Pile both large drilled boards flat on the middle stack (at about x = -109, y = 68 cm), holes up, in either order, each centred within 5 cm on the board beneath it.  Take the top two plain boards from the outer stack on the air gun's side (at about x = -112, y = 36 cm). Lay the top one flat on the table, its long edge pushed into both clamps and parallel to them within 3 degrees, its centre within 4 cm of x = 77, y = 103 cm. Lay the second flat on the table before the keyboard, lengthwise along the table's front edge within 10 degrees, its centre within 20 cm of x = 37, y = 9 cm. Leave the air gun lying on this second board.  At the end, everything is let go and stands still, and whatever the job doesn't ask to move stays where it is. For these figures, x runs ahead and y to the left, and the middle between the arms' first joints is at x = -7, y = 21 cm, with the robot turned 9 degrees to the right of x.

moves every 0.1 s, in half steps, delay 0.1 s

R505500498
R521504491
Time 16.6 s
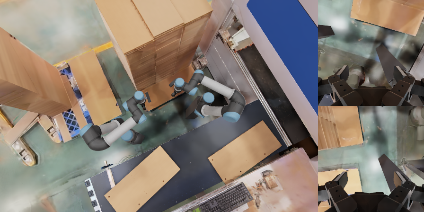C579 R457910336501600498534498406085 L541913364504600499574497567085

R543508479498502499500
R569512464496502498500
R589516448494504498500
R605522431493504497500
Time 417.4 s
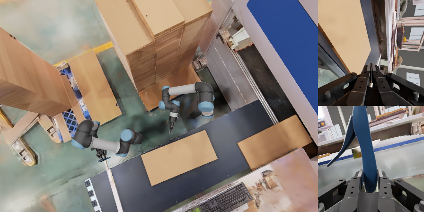C579 R347990201547500412414524455025 L522927267482534408494406466001

R495478522
R494456526
R492438534
R492438534
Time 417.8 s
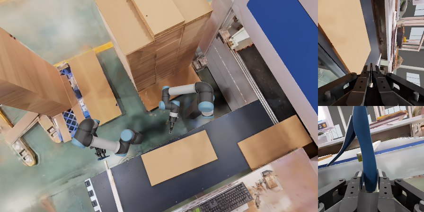C579 R345987205547500412414525455025 L522927267482534408494406466001

R494420524
R496402514
R498388506
R500388506
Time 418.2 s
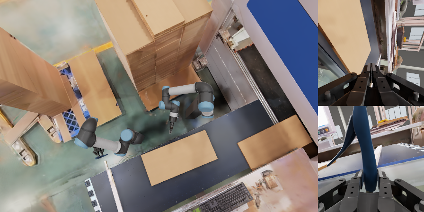C579 R344970209547500412414525454025 L522927267482534408494406466001

R500388506
R500388506
R498430504
R499470502
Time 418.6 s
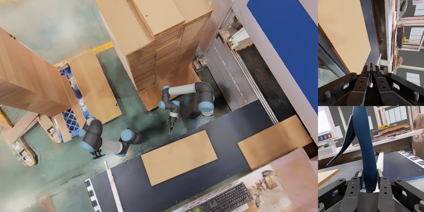C579 R344951210547500412414525454025 L522927267482534408494406466001

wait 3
R503498497500498500490
R514500488504492500490
R529504473507482499490
R546508458513472499490
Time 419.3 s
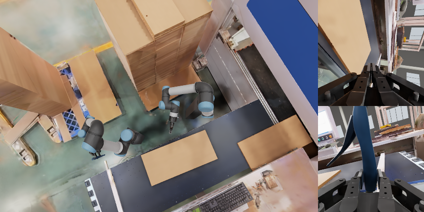C579 R345949209548500412415525453025 L522927267482534408494406466001

R563510448515464500490
R577514441521458502490
R592516436523452503490
R604518437528448505490
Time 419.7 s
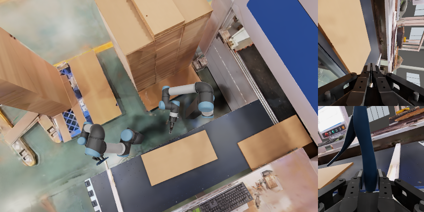C579 R355951201565508424426530440025 L522927267482534408494406466001

R616520440530444506490
R624522443532440511490
R629524450534438517490
R632522460534438523490
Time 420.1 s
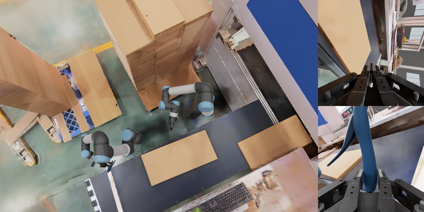C579 R378955188588525459452542423025 L522927267482534408494406466001

R635522468534440527490
R634522476531440530490
R632520484529442534490
R628518491525444539490
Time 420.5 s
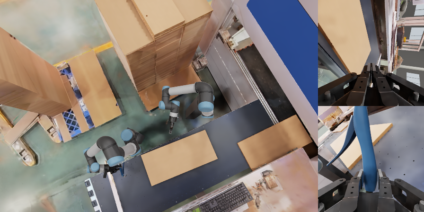C579 R402959183589545501475552418025 L522927267482534408494406466001

R623516495519448543490
R619514500513452542490
R615510505508456542490
R609506509505460541490
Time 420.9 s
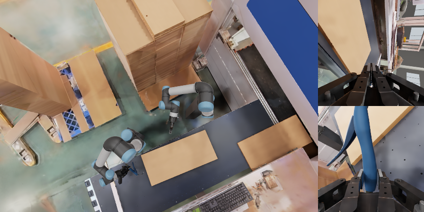C579 R424962182569564534487557419024 L522927267482534408494406466001

R602504510499464539490
R593502511496468535490
R583500513493472532490
R574498514491476527490
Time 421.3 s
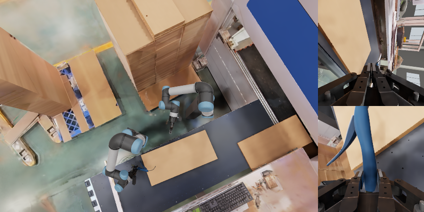C579 R442963183542578547493554416024 L522927267482534408494406466001

R564496514489482521490
R554496512490486518490
R539496510493490512490
R523498507497494507490
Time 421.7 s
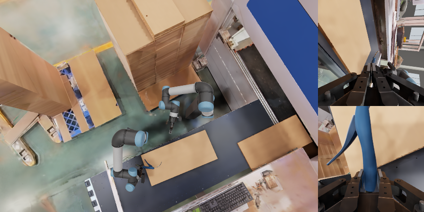C579 R453962185526585546495548413024 L522927267482534408494406466001

R509498504
hold
hold
hold
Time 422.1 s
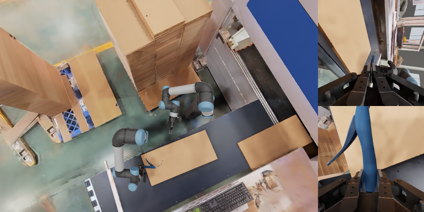C579 R455962186523586545496547412024 L522927267482534408494406466001

hold
R508502497497498501490
R525506491495492507490
R553510481488486514490
R585512477482482518490
R616512477474480520490
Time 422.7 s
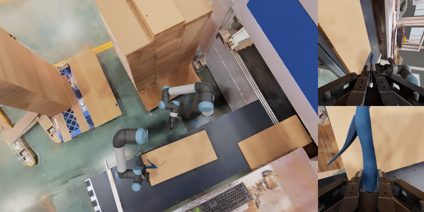C579 R460962185518588543498544410024 L522927267482534408494406466001

R644512482470478520490
R665510493467478517490
R682508511465478511490
R685504530465480505490
